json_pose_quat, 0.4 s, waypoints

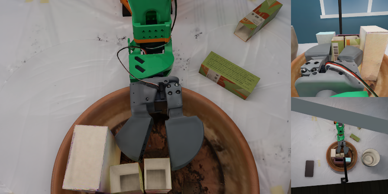R 313 -4 71, 100 3 -4, 2 -100 -5, 31. Camera 363 -8 359, -42 -1 -91, 4 100 -3
{"arm": {"position": [0.313, -0.004, 0.071], "rotation": [0.026, -0.722, 0.009, -0.692], "gripper": 0.031}}

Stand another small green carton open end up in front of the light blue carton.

{"arm": {"position": [0.313, -0.004, 0.081], "rotation": [0.029, -0.716, 0.012, -0.698]}}
